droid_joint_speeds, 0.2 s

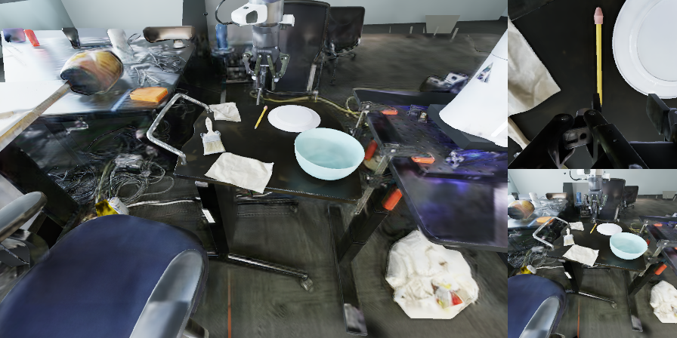R joints 6 28 -22 -127 23 151 -114, 510 -173 127, -1 -1 -100, -98 20 1, 49. Camera 461 485 386, 10 -72 -69, -99 -12 -1

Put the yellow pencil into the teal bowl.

[-0.04, 0.06, 0.04, 0.05, 0.00, 0.01, -0.07, 0.45]
